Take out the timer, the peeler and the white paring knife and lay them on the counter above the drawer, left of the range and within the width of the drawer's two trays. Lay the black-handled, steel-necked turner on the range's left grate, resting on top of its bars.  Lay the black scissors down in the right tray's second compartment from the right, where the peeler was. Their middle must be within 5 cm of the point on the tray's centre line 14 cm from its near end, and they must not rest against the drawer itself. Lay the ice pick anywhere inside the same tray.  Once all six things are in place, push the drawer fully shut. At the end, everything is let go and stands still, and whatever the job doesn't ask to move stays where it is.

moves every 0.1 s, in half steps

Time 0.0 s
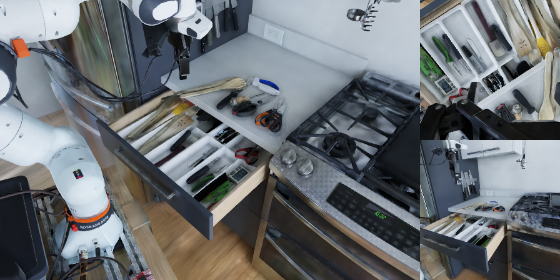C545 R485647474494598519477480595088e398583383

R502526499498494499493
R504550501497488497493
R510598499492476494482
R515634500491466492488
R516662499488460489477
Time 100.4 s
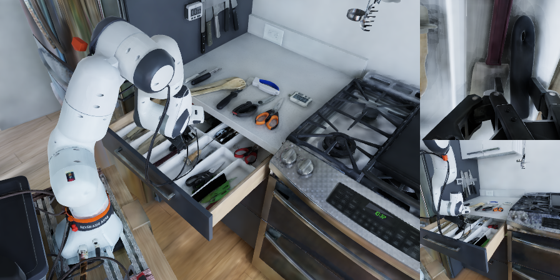C545 R480750502498595530426479563036e462600422

R503506497491498490500
R500508494489496491500
R495508491489496491500
R492510488487494491500
R492512486484494490495
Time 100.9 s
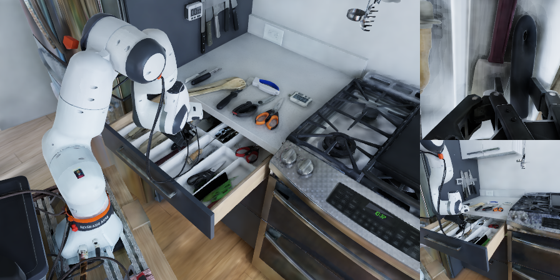C545 R481750503504596527424486563037e457599426

R490514486484492490495
R489514485486494494500
R490516482489496497500
R490516482490498501500
R490516482490498503500
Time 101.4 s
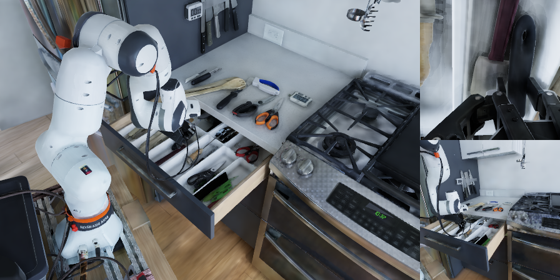C545 R481750503508597524421492561032e451598430

R490516480490500503500
R490516480490500503500
R490516480490500503500
R490516480490500503500
R490516482492500502500
R490516482492500502500
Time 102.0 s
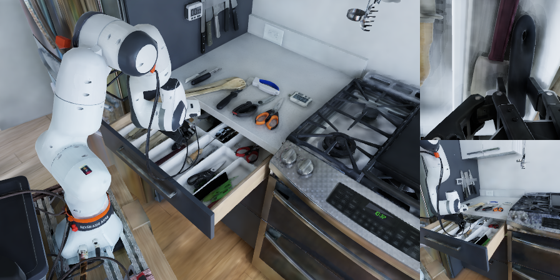C545 R481750503508597524421492561032e451598430

R490516482492498502500
R490516482492498502500
R490516482492498502500
R497512484493502506500
R504508486496506507500
R508506485498506509500
R512506484501504510500
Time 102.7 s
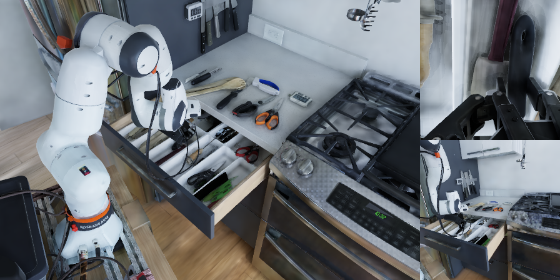C545 R481750503508597523422491562032e452598429

R514506485501504510500
R516504485501502510500
R514502485500498508500
R513502488499498504500
R512500490497498503506
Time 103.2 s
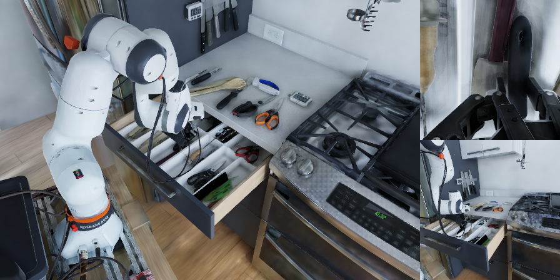C545 R483750502504597525424486563032e457599426

R510500491497498503506
R508498491497498503505
R507494496
R502494501
R499492504
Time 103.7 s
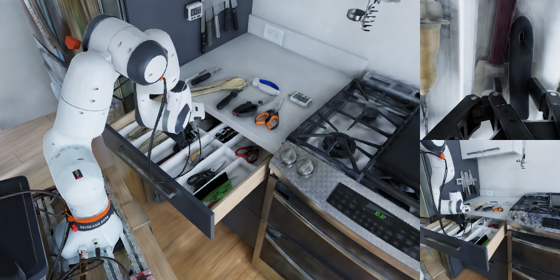C545 R483751502503597524424486564038e458599425

R496494507
R494494508
R496492507
R497492505
R501490504
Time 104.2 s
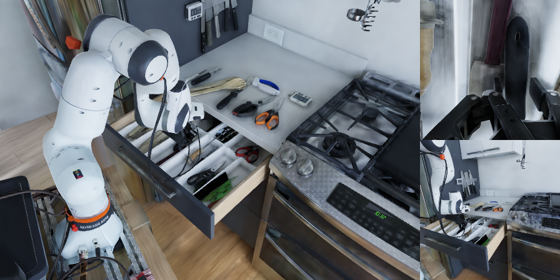C545 R482751503503597524424486563038e458600426

R501490502
R502490501
R501492502
R502492499
R502492499
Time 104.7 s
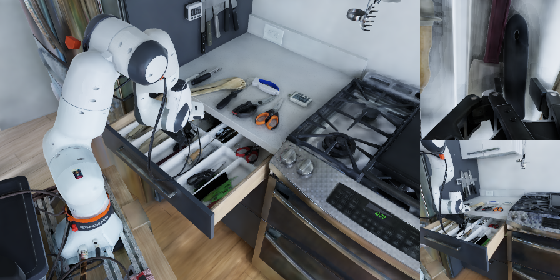C545 R482751503502597524424486563038e458599426

R501492498
R501492498
R499494498
R499496498
R499498496
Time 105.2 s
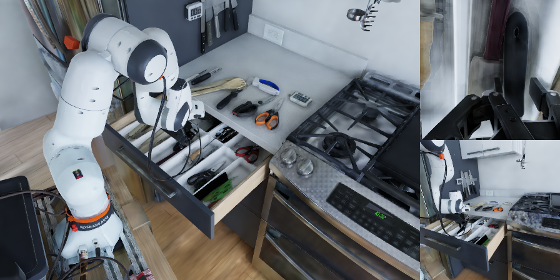C545 R482750503502597524423486563038e458599426

R499500496
R498500494
R498500494
R498500494
R499500496
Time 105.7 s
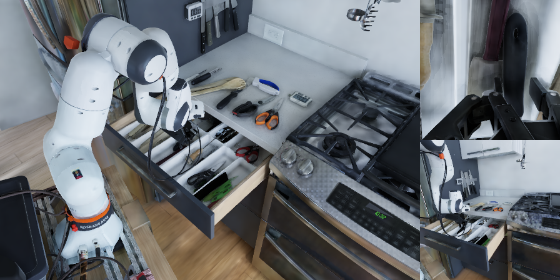C545 R482750503502597524423486563038e458599425

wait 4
R505502503499498498500
R507504504499498496500
R507506504496498495500
R507508502496498493500
R506508505496496493500
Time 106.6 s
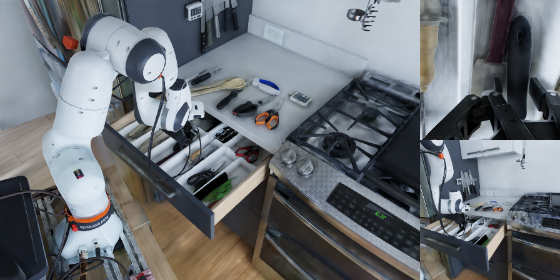C545 R482750502503597523423488563038e457599426

R504508507496496493500
R505508509496496493500
R507508508495496491500
R507508510498498492500
R505504511
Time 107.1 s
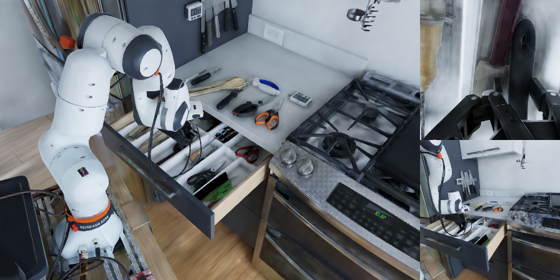C545 R482751502505598520421492561038e454599429

R506502513
R506502513
R506502513
R503504511
R500504508
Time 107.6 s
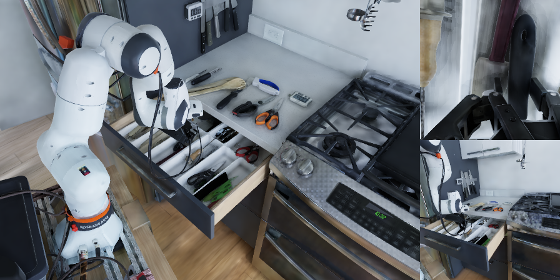C545 R483751503507598520421493561038e453599430

R500504506
R499506504
R501506502
R501506502
R501506502
R499504502
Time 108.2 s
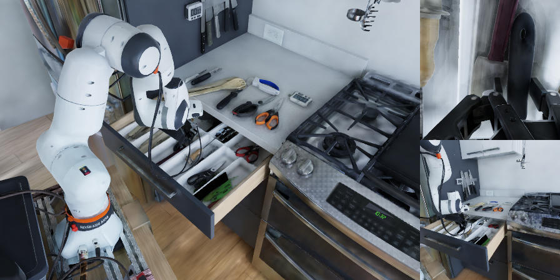C545 R483751503508598520421493561038e453599430

hold
hold
hold
hold
hold
R500500500500500500463
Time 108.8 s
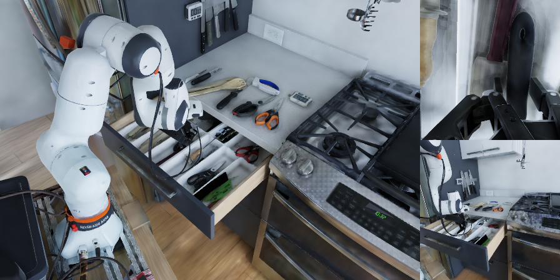C545 R483752503507598521421493561038e453599431

R500500500500500500463
R500500500500500500465
R499500498500500500474
R499500498500500500474
R499500498500500500474
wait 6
R497484497
R496468495
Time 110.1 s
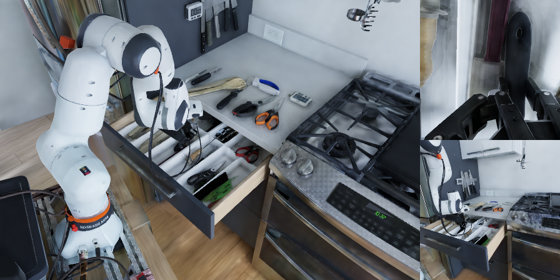C545 R483752503507598521421493561027e453599430

R493454490498502501490
R490440482
R472436450492508500490
R457436421488514502490
R434446392484514503490
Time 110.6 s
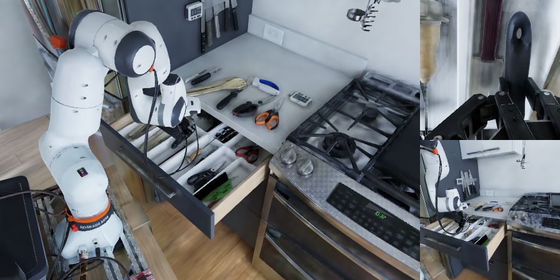C545 R480745500507598521423492563027e450594425

R419456376485514505490
R411460366485514505490
R410462360485514505490
R438420379489512503490
R464378396492510500490
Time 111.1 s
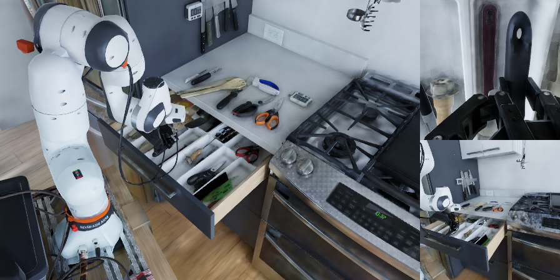C545 R465741482503599515430491571027e434586414

R493330421495508497490e249458346
R503292441499508498490e237480322
R505274455501506498490
R509274460505506496490
R541304463506508500490
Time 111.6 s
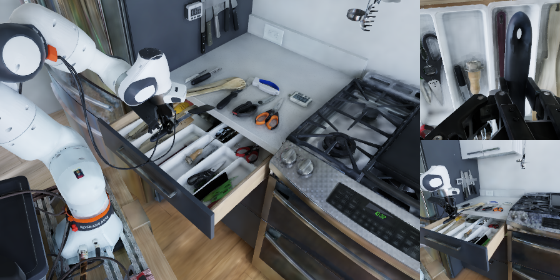C545 R469712475504599512435494576027e403581393

R569334467507510504490
R613386472506510507490
R647428476505510509490
R668462481503510511490
R676482489504508513490
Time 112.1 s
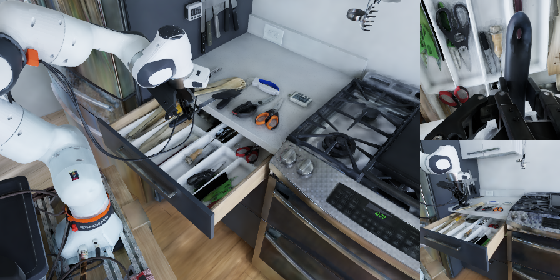C545 R490689469508598518444489582027e396583388

R679490498502506514490
R683492503504506513490
R684490507504506513490
R684488509506506513490
R684488507506506513490
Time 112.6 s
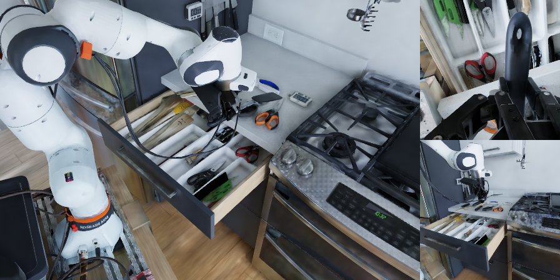C545 R527686465507597521453484587027e424581399

R684488507506504513490
R686494508506504513490
R686500508506504513490
R688514512507500515490
R688524512507494517490
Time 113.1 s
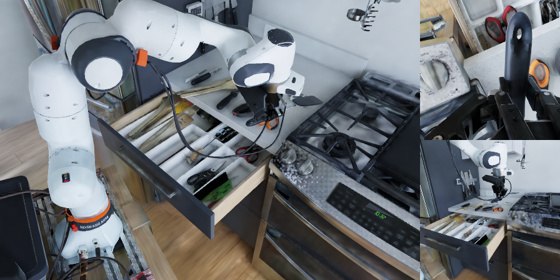C545 R557686463505597524460480590027e448587404

R686536515508490519490
R685546517508488519490
R668546518507486517490
R653544521507486515490
R617530521505488511490
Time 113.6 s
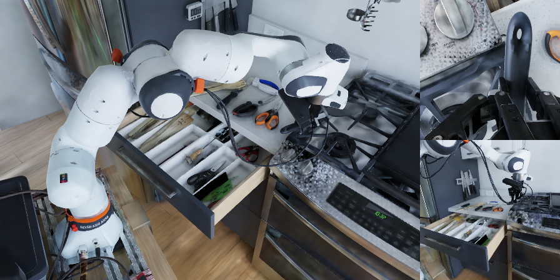C545 R589696462496596526461474588027e478609408

R590514521506490507490
R554496519506490505490
R528488517506492505490
R510484514505492503490
R500484513503492503490
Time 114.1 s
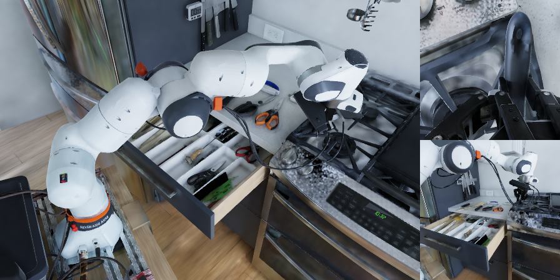C545 R600698464495596527460473588027e488624410

R493486511503492503490
R489488512504492505490
R491490511503494503490
R495494510503496503490
R495498506
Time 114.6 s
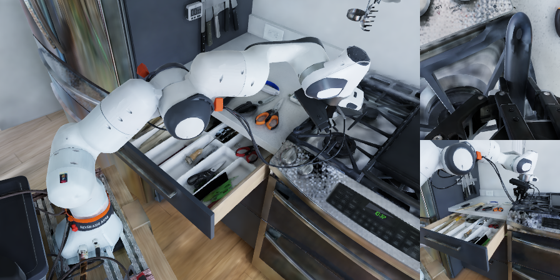C545 R599696465493596528458472586027e489625410

hold
hold
hold
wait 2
R498512501
R498522501
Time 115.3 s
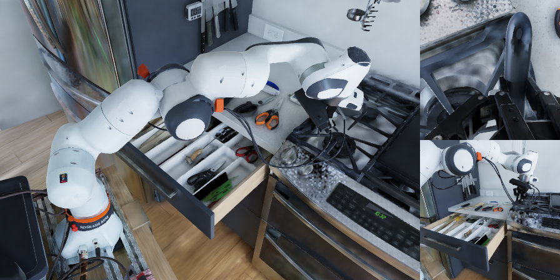C545 R599697465492596528458471586027e489626410

R498530501
R498532501
R501530502
R501522502
R503520503
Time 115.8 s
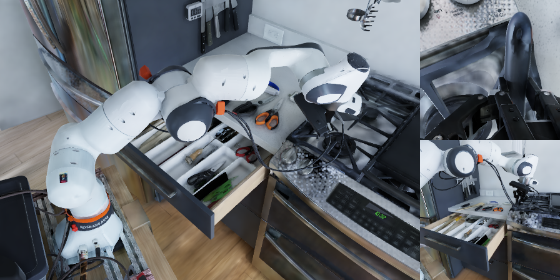C545 R598702464490596527458471586027e490627410

R503520503
R505522503
R505524503
R506518505
R504514505
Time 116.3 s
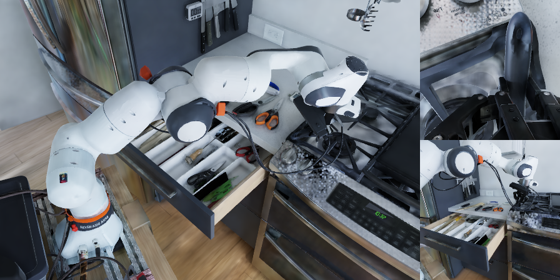C545 R598704464491596528458471586027e490627410

R503510503
R502510501
R502510501
R502510501
R501506502
hold
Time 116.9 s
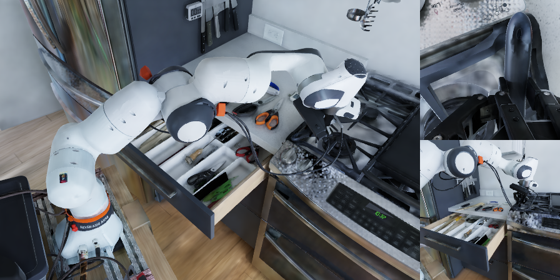C545 R599706465492595529458471586027e490627410

R496498499
R495496497
R495494497
R495494497
R498496499
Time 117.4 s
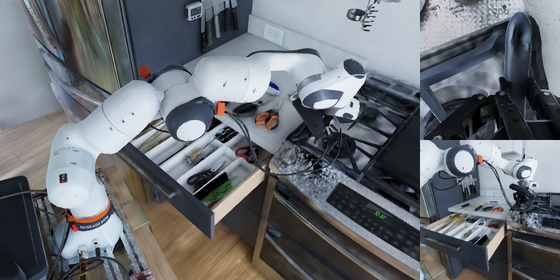C545 R598706465492595529458471586027e489626410

hold
hold
hold
hold
hold
R502500499500500500520
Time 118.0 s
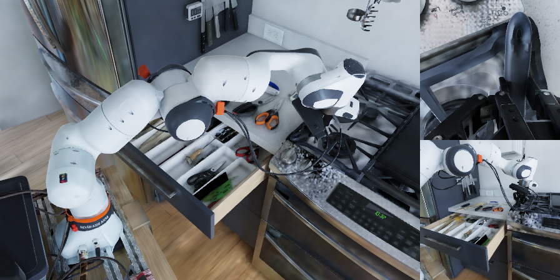C545 R598705465492595529458471586027e489626410

R502500499500500500520
R502500499500500500520
R502500499500500500512
hold
hold
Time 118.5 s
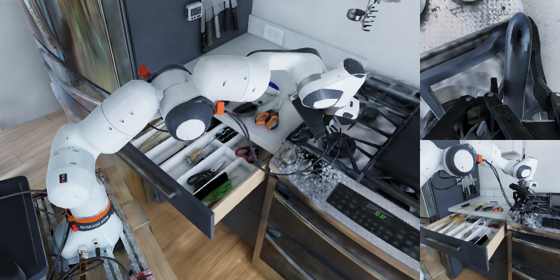C545 R598705465492595529458471586047e489625410

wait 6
R500480500496502495500
R498458499491506490500
R490438495485508486500
R478426490478512484500
R439430477477510486492
R402440467476504490492
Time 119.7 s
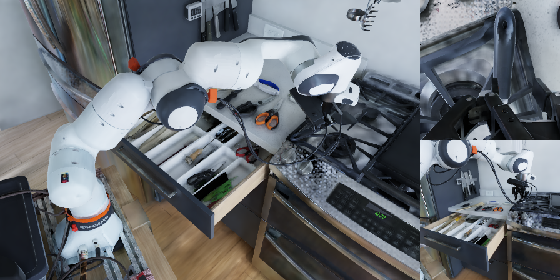C545 R599695465500597525458477588045e485618411

R357452449478500496483
R326462436479496498489
R304476425479496500482
R290488421479494500491
R285506419480492502486
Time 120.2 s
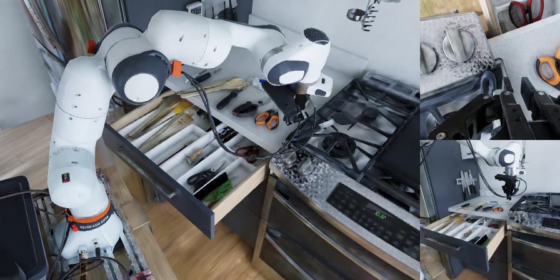C545 R571687458498599516455485588018e462595407

R287522418482492501494
R294534418484490501489
R298540419484490501494
R305544421485490500488
R309544422485490500493
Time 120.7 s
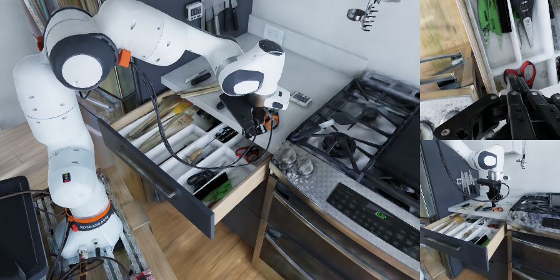C545 R537694446492599508453489587003e439583400

R312546423487488506495
R316546424486488510500
R321548425487486512500
R325550425488486514500
R325550425488486516500
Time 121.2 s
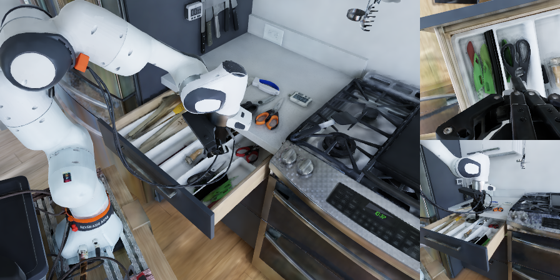C545 R505705433481598502449489585000e420580395

R323550426487486519500
R324548428487486521500
R326548427487486521500
R340566433489486518500
R354584438490488516500
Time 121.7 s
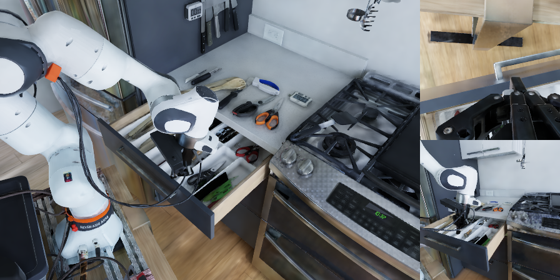C545 R475717420466594494445486582000e410580391

R394602455494490508500
R434614470496494501500
R469604486
R487594498
R497578505
